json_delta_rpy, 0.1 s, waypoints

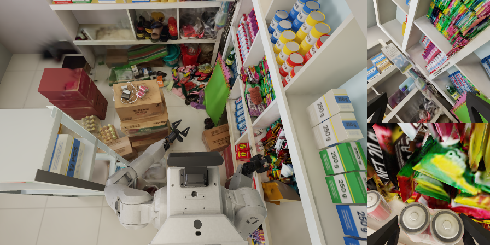R 256 -514 123, 30 -82 -48, -93 -36 2, 66. L 544 9 89, 61 -71 36, -33 -64 -70, 88. Camera 16 44 1358, 39 -2 -92, -3 -100 1

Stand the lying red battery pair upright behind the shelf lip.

{"right": {"position": {"x": 1.2, "y": 0.8, "z": -24.5}, "rotation": {"roll": 0.2, "pitch": 0.1, "yaw": 0.8}, "grip": 0.59}, "left": {"position": {"x": -0.4, "y": -0.7, "z": -0.1}, "rotation": {"roll": -0.5, "pitch": 0.6, "yaw": 0.4}, "grip": 0.99}}
